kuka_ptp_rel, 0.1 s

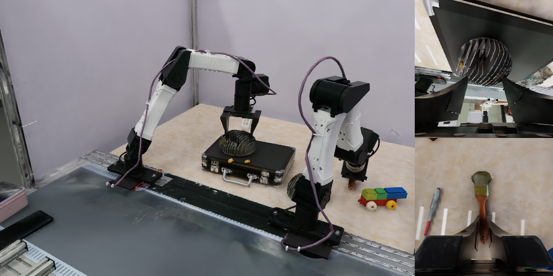R joints -19 93 26 29 -18 -14, 345 -377 19, 81 5 -59, 6 -100 0, 18. L joints -43 121 109 -79 1 -58, 267 24 125, -2 0 -100, 27 -96 0, 84. Camera -836 -459 670, 79 44 -42, 49 -87 0

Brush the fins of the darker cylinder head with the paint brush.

R: PTP_REL {A1 -0.12, A2 0.00, A3 0.07, A4 -0.14, A5 -0.30, A6 -0.26}
R: GRIP(0.0)
L: PTP_REL {A1 -0.02, A2 -0.65, A3 -0.14, A4 0.22, A5 0.00, A6 -0.01}
L: GRIP(88.3)
